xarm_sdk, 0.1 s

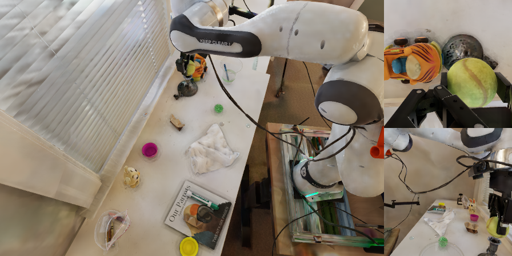R 546 -336 136, -1 -2 -100, 35 94 -2, 62. Camera 486 267 799, 3 -45 -89, -100 -8 1
arm.set_servo_cartesian([546.2, -336.4, 136.4, -178.6, -0.4, 159.5])
arm.set_gripper_position(597)

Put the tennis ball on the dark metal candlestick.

arm.set_servo_cartesian([546.3, -332.6, 129.3, -180.1, -0.4, 160.0])
arm.set_gripper_position(215)
